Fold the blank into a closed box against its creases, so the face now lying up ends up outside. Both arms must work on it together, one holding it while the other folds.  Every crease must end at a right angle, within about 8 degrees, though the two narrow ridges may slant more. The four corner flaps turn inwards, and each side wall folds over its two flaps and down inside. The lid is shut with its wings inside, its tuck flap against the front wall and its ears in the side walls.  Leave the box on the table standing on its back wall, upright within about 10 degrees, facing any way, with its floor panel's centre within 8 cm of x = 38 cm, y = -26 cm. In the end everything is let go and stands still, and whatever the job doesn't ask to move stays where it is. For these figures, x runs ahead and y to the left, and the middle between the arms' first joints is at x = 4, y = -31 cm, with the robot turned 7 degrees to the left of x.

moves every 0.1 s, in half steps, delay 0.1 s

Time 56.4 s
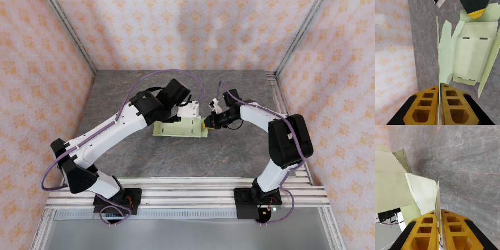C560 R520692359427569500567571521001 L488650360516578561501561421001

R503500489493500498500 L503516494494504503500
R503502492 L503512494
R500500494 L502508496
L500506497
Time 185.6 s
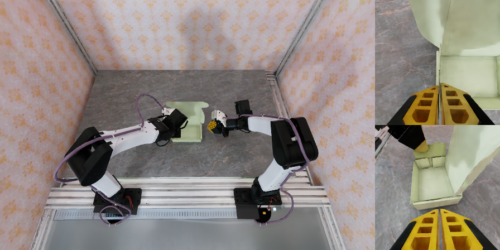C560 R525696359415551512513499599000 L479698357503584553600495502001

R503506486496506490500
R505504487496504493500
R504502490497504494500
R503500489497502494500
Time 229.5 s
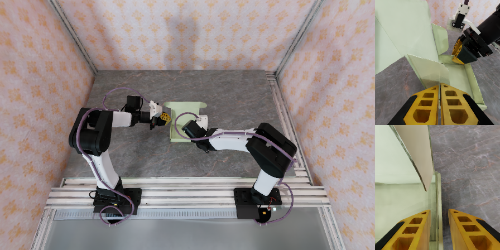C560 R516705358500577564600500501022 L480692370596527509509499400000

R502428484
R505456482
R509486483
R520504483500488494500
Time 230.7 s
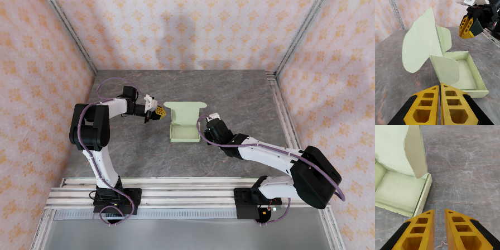C560 R528693353476571566594500534010 L474688374595531503502503400000

R486492497518438513500 L494502537492506486500
R480494497518436516500 L499500568496504473500
R476492492518436516500 L503496569496502465500
R475490491517448514500 L506488547498502466500
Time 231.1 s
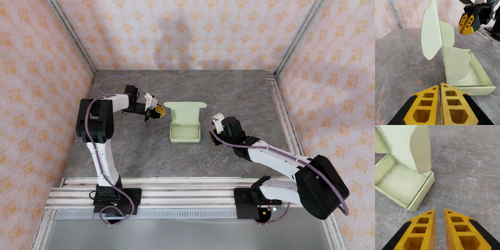C560 R531693354459567561584502554009 L474692380596527500500500400000

R473488490518448516500 L506478530501502475500
R478488488519444517500 L502470517503502483500
R486492488518442516500 L517468512503502486500
R486498486515444516500 L530474508502502487500
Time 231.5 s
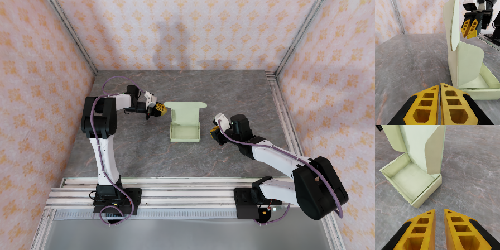C560 R531691355442561554569503572009 L475692384598519499500499400000

R479504481512448513500 L532478502502500490500
R479504481512454513500 L535474499503502492500
R480498485512460513500 L534462504507502490500
R485496490511464512500 L527454508511502492500
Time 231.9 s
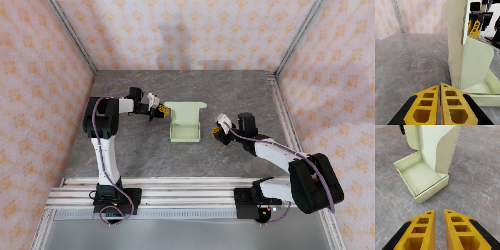C560 R531692353430557544555503583009 L479695383599517499500494400000

R485496493511468512500 L523454506510502493500
R486494494510470510500 L523452506511502495500
R486494494507474510500 L520456503511500495500
R490496493508466511491 L514460500510500496500
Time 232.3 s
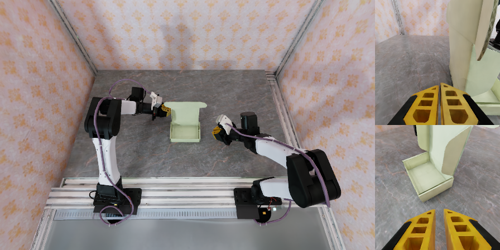C560 R531692353425554539547501588009 L482694384599516499500495400000

R495502489507456513491 L507460502510500496500
R495506486503462511500 L503460506511500497500
R490506481500470511500 L504462504511500497500
R486506474498478510500 L503462503511500497500
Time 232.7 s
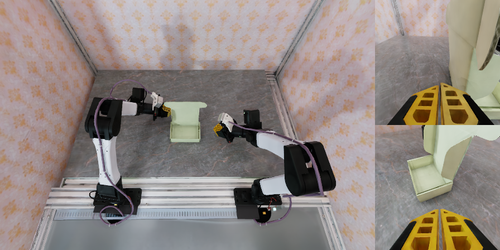C560 R532691355420550532536497593000 L483694384599515499500494400000

R488506479496484510500 L503466503510500499500
R490508484494488508500 L503480500
R492510486493492507500 L501496499
R495508489494494506500 L501506499
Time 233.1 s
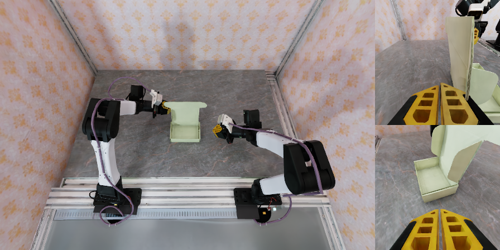C560 R531691353417548528530497595000 L483689384599514500500500400000

R496502493496496504500 L501506499
R499500496 L500506500
L500506500
L500506500
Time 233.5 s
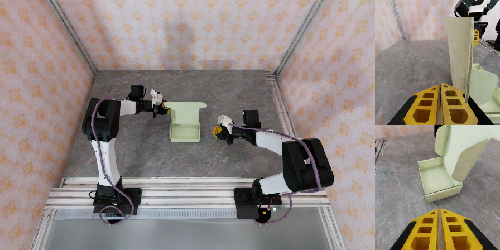C560 R530692352415547525528500596000 L483689384599514500500500400000

L500506500
L500506500
L500506500
L500504500
L500504500
L500504500
L500504500
L500504500
L500504500
L500504500
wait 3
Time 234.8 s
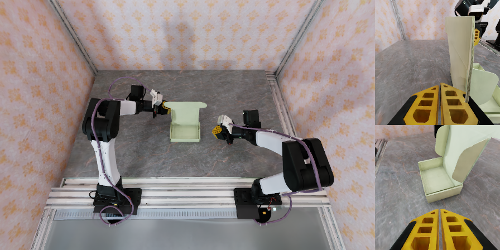C560 R530691352415547524528500596000 L483689384599514500500499400000

L500498480
L498494460
L500494439500500503500
L500476436508500506500
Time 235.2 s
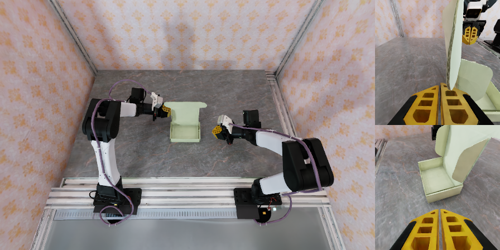C560 R530691352415547524528500596000 L483692380599515499500494400000

L503470442517500517500
L504480444516502529500
L504506444512500541500
L503526442505500545500
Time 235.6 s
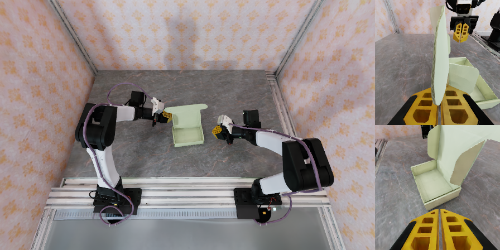C560 R530691352415547524528500596000 L484690371597524500500498400000

L497528453501500538500
L494530465502500534500
L492524474504498530500
L495518477505498526500
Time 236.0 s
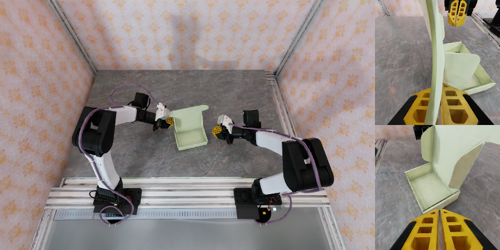C560 R530691352415547524528500596000 L484696365591542499500497400000

L496512479505500523500
L497504486507500516500
L496502490507500513500
L496500490507500513500
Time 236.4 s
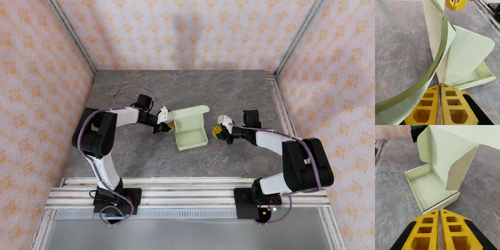C560 R530691352415547524528500596000 L484700362585552498500497400000

L499500490507500513500
L500500489507500513500
L499496490507500507500
L497490494506500503500
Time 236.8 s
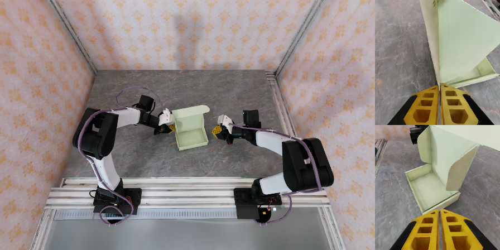C560 R530691352415547524528500596000 L485702361582558498500497400000

L497486497
L497484497
L497486497
L497486497
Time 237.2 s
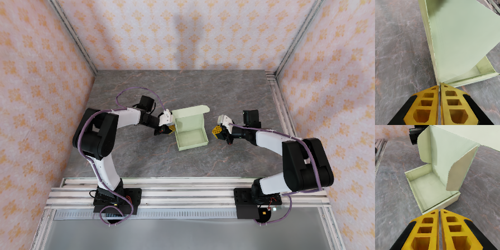C560 R530691352415547524528500596000 L485703361581559499500497400000

L499486499
L499488501
L500494500
hold
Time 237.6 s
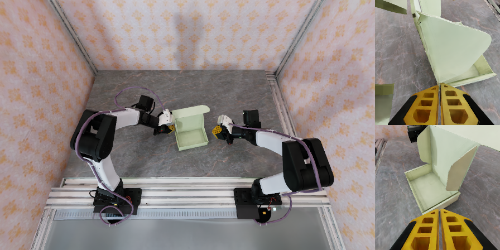C560 R530691352415547524528500596000 L484701361581559500500499400000

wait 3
R495502472500510500500 L492498500
R491504442500518500500 L483496497
R490504432501522501500 L483496494
R473498434506528503500 L477494494
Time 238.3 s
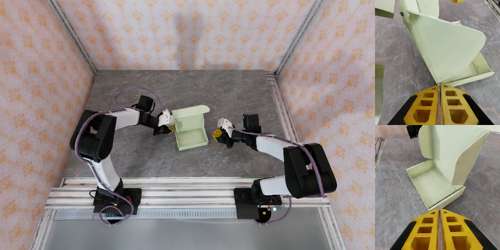C560 R530694346417549527532503595000 L484701360581559499499500400000

R463498453510536504500 L473494495
R470500468507534504500 L477496494
R463502491507542507500 L469490491
R453504509510550507500 L462486486
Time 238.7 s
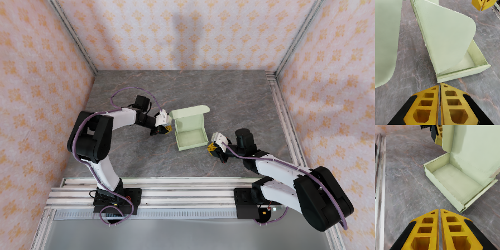C560 R524697333421552533540502592000 L480701360580560500500501400000

R449506505511546509500 L462482486
R449510513511550512500 L459480484
R449502527514556514500 L458480479496502496500
R450490529515552519500 L462480481496502496500
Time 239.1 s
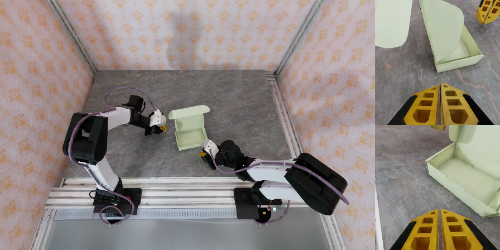C560 R515705328429557541551501586000 L473699359580561502501502400000

R448476533518548522500 L479482484496502496500
R444458546521544527500 L495488486494504494500
R444458543519538529500 L502490490496504493500
R453464532515532524500 L502490496496502493500
